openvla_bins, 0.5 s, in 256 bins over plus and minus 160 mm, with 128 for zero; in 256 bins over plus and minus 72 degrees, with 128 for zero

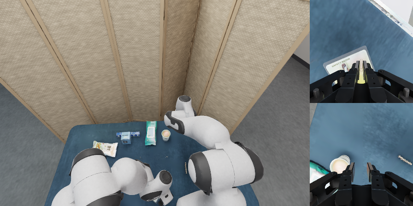R 177 194 1068, 1 67 74, 48 64 -60, 25. L 1 613 942, -16 73 67, -80 30 -52, 7. Camera 1145, -1 -67 -74

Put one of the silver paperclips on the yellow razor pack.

128 128 128 128 128 128 76 128 128 129 128 128 128 7
